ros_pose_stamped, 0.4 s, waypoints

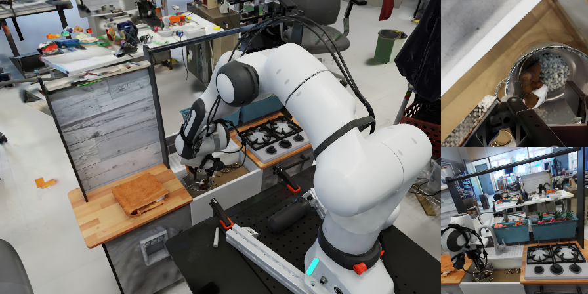R 627 47 103, 0 6 -100, 64 77 5, 51. Camera -240 464 1072, 66 -39 -64, -51 -86 0
pose: {position: {x: 0.6272, y: 0.0473, z: 0.1028}, orientation: {x: -0.341, y: -0.940, z: -0.029, w: 0.009}}
gripper: {position: 0.0512}

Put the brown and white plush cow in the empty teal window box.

pose: {position: {x: 0.6421, y: 0.0410, z: 0.0955}, orientation: {x: -0.359, y: -0.933, z: -0.035, w: 0.004}}
